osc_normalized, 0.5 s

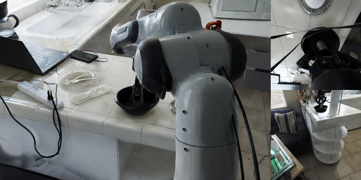R 656 34 385, 0 11 -99, -96 29 3, 44. Camera -293 185 1037, 83 -12 -55, -15 -99 0

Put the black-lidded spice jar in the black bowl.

[0.001, 0.000, -0.083, 0.007, -0.003, 0.002, 0.90]
